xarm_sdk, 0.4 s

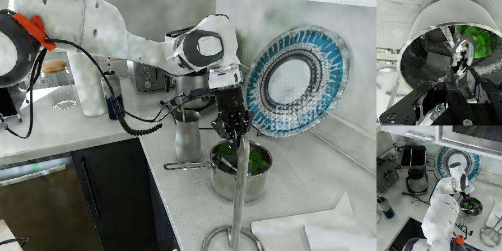R 659 -277 126, -16 -38 -91, 95 -32 -3, 22. Camera 142 -562 545, 63 57 -52, 66 -75 -2
arm.set_servo_cartesian([658.9, -276.7, 126.2, -178.1, 24.1, 72.3])
arm.set_gripper_position(219)

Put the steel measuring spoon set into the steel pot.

arm.set_servo_cartesian([658.2, -281.3, 112.3, -179.5, 24.9, 70.7])
arm.set_gripper_position(3)
